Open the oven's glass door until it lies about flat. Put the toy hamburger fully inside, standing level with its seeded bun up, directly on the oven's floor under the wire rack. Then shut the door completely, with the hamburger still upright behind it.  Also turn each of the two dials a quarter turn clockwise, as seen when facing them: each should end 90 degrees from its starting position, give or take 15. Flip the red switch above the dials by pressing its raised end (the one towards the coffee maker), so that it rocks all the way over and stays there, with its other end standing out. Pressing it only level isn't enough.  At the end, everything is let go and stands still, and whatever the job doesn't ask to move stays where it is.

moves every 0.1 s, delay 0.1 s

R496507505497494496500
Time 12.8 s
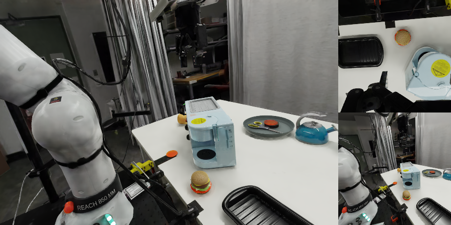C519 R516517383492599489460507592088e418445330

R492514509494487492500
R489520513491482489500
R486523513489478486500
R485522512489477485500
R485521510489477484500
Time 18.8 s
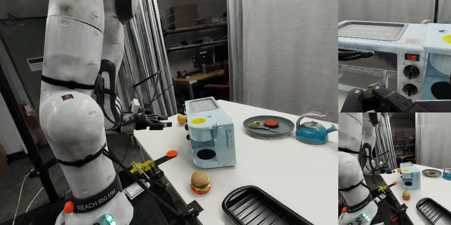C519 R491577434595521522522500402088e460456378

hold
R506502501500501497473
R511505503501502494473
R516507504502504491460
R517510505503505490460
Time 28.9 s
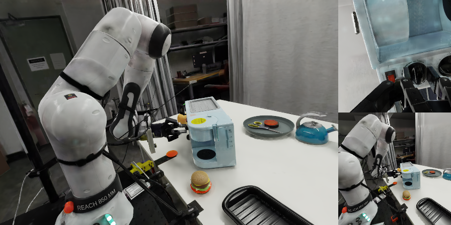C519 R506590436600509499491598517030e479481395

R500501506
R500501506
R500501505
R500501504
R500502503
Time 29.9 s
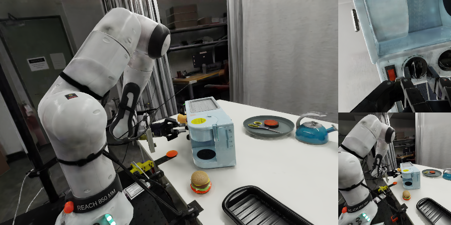C519 R505590438600509502491598518030e478481396

R484501495481501501500
R489500493462500501500
R494499494442498500500
R497499494429497500500
R499499495425497500500e484491503
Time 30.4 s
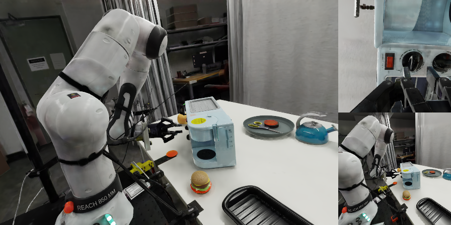C519 R501591438600509503491598482030e476481398

R500499495442498500500e485491503
R500497496441497500500
R500500496451497502500
R501504495458497504500
R502509495466498506500
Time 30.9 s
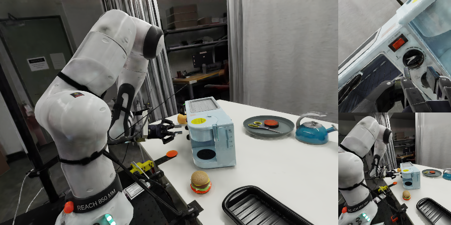C519 R500592438600509502496564423030e473481399

R502511494470498507500
R502512495472497507500
R502512495472497507500
R503512495473497507500
R504512495473497508500
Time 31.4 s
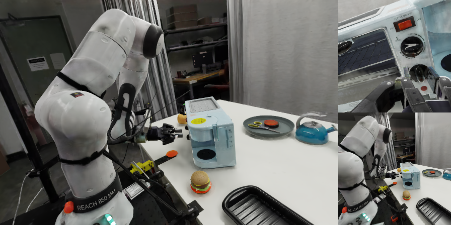C519 R500598438598517502497527404030e473481399

R504513496473497508500
R505513496473497508500
R509510496480498506500e501493494
R512507496488499504500e501493495
R513503497493500503500
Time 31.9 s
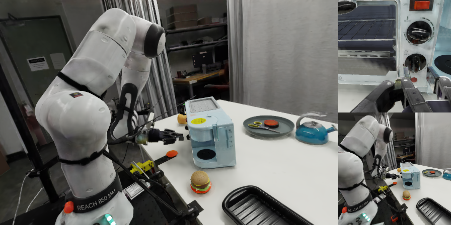C519 R501603438597525500501498400030e474481398

R512501498496500502500
R511499500
R511499500
R511500499
R509500499
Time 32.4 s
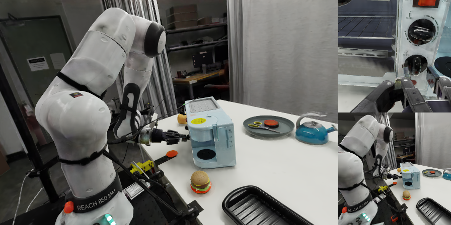C519 R505605437597525499500494400030e475481398

R507499499
R505499499
R503498499
R503498499
R503498499
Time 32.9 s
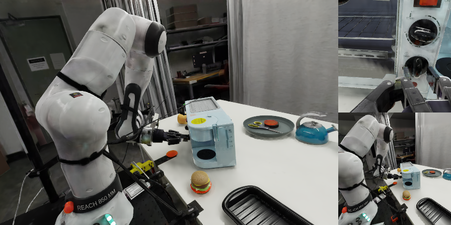C519 R506605437597526499500494400030e475481398

R503498499
R502498498
R501498498
R499499498
R498499498
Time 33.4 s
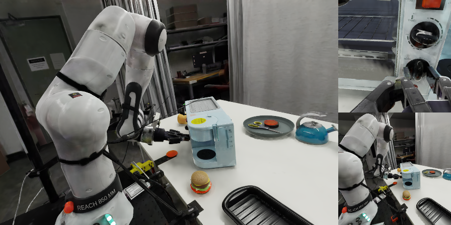C519 R507605437596527499500493400030e476480397

R498500499
hold
hold
hold
hold
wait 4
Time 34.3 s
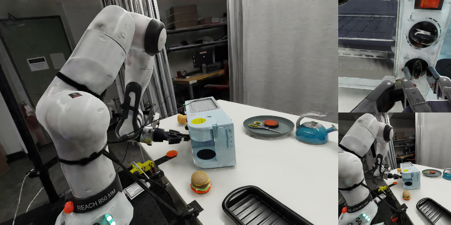C519 R507605437596527499501493400030e475479397

R500500500500500500470
R500500500500500500470
R500500500500500500474
R500500500500500500483
R500500499500500500486
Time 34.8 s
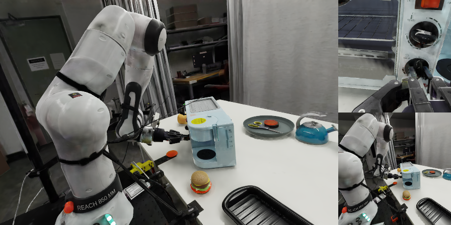C519 R507605437596527500501493400015e475479397

R500500499500500500486
R500500499500500500486
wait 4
R500500499509503499490
R500500499518505499490
R500500499532509499490
R500500499542512499490
R500500499552515499490
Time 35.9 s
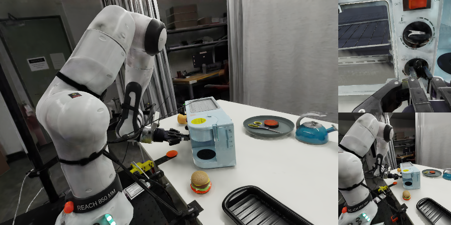C519 R506605437596527500496513401015e476479396

R500500499559517499490
R501500499563519498490
R501500499565520498490e504506502
R501499499563519498490e503506503
R501499499559519497490
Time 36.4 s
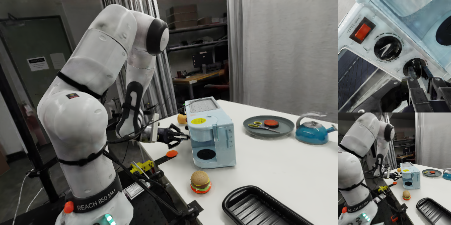C519 R506605437596529501478575438016e478479395

R501499499550516497490
R501499499541514498490
R501499499526509498490
R500499499515506498490
R500499499507504497490
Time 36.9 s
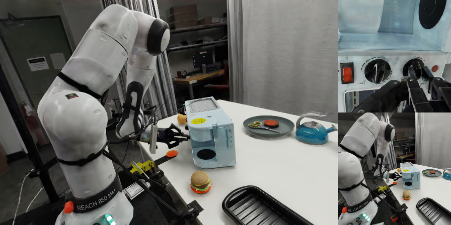C519 R506605437596529501471595490017e478480395

R500499499503503497490
R500499499502502497490
R500499499501502497490
hold
hold
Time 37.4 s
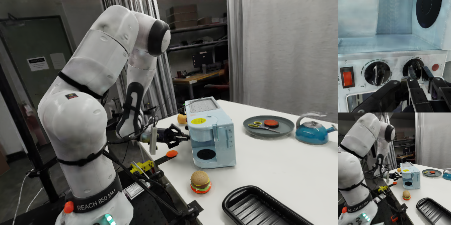C519 R506605437596528501472596495017e479480395

hold
hold
hold
hold
hold
